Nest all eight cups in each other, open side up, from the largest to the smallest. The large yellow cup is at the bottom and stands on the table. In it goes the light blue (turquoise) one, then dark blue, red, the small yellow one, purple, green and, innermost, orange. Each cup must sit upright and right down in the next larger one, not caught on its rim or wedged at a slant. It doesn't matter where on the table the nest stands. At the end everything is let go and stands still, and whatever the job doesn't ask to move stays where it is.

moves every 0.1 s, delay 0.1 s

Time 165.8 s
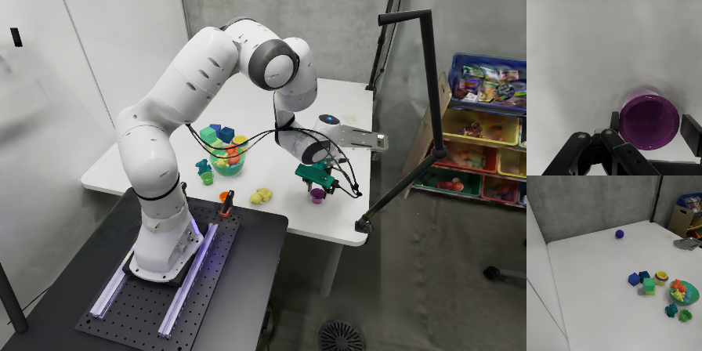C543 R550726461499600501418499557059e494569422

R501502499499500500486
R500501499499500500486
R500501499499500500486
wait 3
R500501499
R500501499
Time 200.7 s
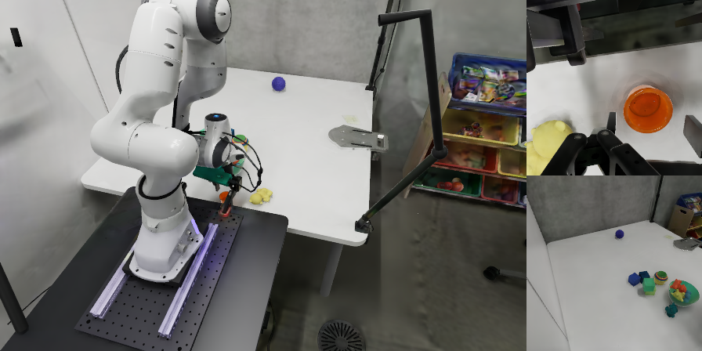C543 R461724461500600500409500542069e453556447

R499499497
hold
hold
hold
hold
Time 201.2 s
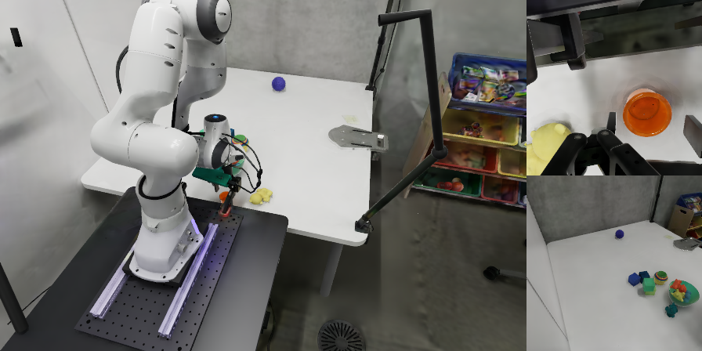C543 R461724460500600500409500542069e453556447

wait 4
R499502501
R499505500
R499507500
R499510499
R499513499
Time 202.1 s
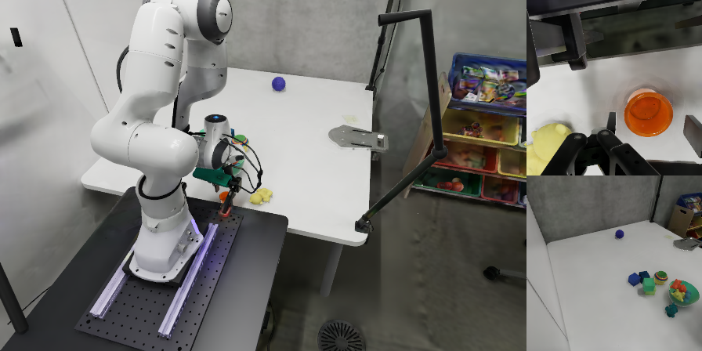C543 R461724460500600500409500542069e454556448

R499513499
R500512501
R500509502
R501507503
R501506503
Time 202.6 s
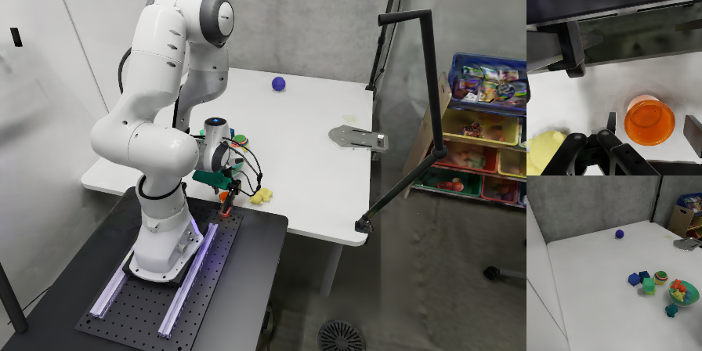C543 R460726459499600500409499542069e455558449

R501505503
R501505503
R500504502499500499468
R499504501499500499468
R499502500500500500470
